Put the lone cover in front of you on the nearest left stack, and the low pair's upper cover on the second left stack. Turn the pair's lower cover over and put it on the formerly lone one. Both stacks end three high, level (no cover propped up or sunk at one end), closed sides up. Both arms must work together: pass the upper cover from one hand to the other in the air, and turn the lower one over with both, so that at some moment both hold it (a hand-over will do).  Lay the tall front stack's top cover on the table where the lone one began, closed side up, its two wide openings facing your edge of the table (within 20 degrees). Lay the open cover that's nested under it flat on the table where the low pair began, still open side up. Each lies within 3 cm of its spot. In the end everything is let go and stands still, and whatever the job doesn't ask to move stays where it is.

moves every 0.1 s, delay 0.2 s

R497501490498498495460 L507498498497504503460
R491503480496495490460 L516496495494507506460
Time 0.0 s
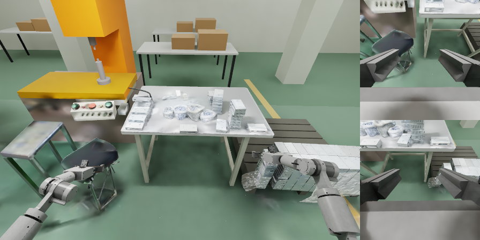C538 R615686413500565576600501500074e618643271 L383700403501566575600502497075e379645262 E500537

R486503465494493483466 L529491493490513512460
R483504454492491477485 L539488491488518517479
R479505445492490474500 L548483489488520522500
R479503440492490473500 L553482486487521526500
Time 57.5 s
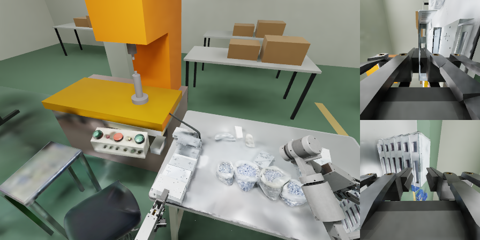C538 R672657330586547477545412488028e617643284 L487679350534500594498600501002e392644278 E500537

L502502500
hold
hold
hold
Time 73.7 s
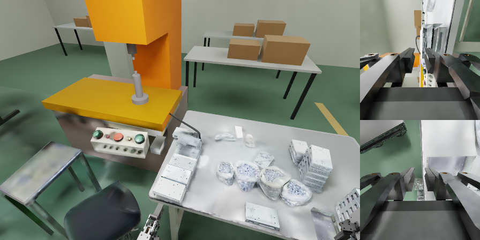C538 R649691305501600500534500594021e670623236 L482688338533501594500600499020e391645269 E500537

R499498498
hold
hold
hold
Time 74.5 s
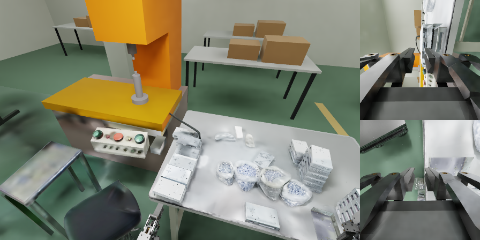C538 R647687303501600500534500594021e671622236 L482688338533501594500600499020e391645269 E500537

hold
hold
hold
hold
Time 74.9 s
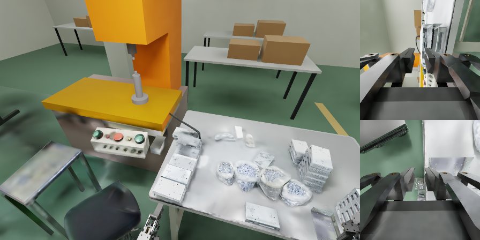C538 R647687303501600500534500594021e671622236 L482688338533501594500600499020e391645269 E500537

hold
hold
hold
hold
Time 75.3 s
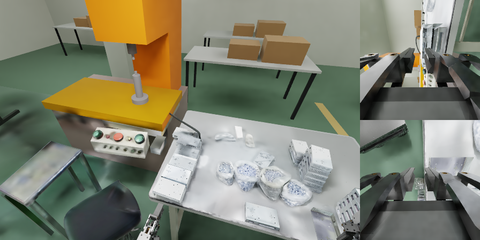C538 R647687303501600500534500594021e671622236 L482688338533501594500600499020e391645269 E500537

done
